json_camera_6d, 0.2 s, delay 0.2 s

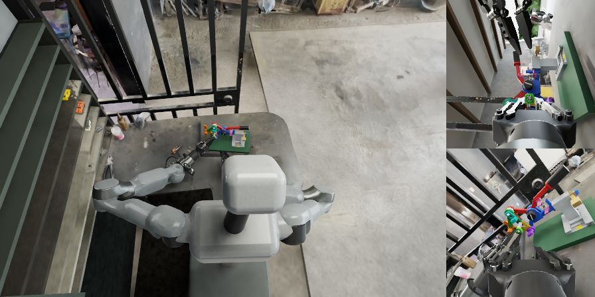R -2 21 1308, -41 -57 71, 74 24 63, 26. L -58 -55 1365, 69 -64 33, 3 48 87, 22. Camera 1283, 0 -49 -87
{"right": {"position": [-0.002, 0.021, 1.308], "rotation": [0.528, -0.784, -0.326, 0.742, 0.239, 0.626], "gripper": 0.026}, "left": {"position": [-0.058, -0.055, 1.365], "rotation": [0.721, 0.597, -0.352, 0.026, 0.484, 0.875], "gripper": 0.022}}

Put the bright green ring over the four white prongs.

{"right": {"position": [-0.002, 0.021, 1.308], "rotation": [0.529, -0.784, -0.325, 0.741, 0.240, 0.627], "gripper": 0.027}, "left": {"position": [-0.058, -0.056, 1.364], "rotation": [0.722, 0.594, -0.356, 0.024, 0.492, 0.870], "gripper": 0.037}}
